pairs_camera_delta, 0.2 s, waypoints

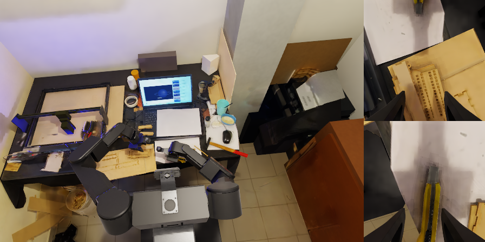R -59 230 1388, -13 45 88, 21 -86 47, 41. L -240 164 1364, 39 56 73, -24 83 -50, 45. Camera 1335, -3 -52 -85

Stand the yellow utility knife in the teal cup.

R: position x=-12 y=-11 z=+0 rotation rx=-0.4 ry=+1.0 rz=+1.4 grip=+1 | L: position x=+1 y=+1 z=+0 rotation rx=-0.2 ry=+0.4 rz=-0.6 grip=+1
